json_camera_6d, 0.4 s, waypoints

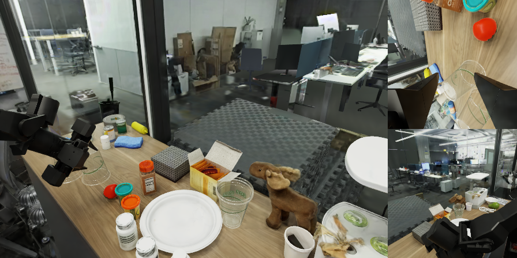R -315 86 700, 36 37 86, -44 88 -19, 56. Camera 510, -1 -90 -44
{"arm": {"position": [-0.315, 0.086, 0.700], "rotation": [0.821, 0.310, -0.480, -0.443, 0.875, -0.193], "gripper": 0.056}}

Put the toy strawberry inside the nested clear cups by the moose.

{"arm": {"position": [-0.301, 0.100, 0.688], "rotation": [0.894, -0.224, -0.387, -0.039, 0.824, -0.565], "gripper": 0.056}}
